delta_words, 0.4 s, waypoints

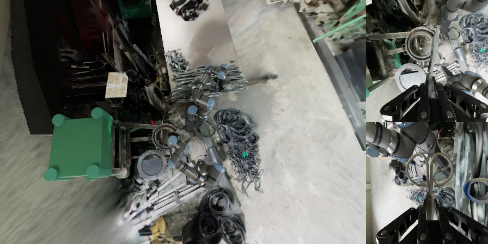R 450 1907 978, 2 87 -50, -18 49 85, 27. L -117 1682 275, -11 99 1, 99 11 -9, 15. Camera 2182, 0 96 29, 100 0 0

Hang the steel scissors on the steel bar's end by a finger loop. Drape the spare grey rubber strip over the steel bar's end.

R right 7 up 8 near 22 tipnear 1 close 26 L right 120 down 103 near 44 tipnear 1 cw 4 tipright 6 close 15
